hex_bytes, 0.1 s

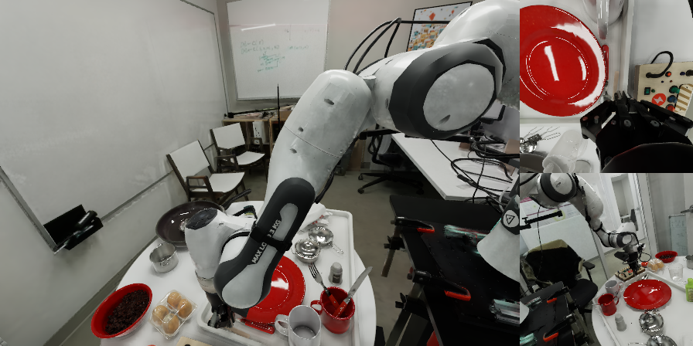R -129 604 332, 4 100 -4, -33 -2 -94, 10. Camera 669, -3 44 90, 100 8 0

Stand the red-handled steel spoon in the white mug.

7F67F1852809802805E24
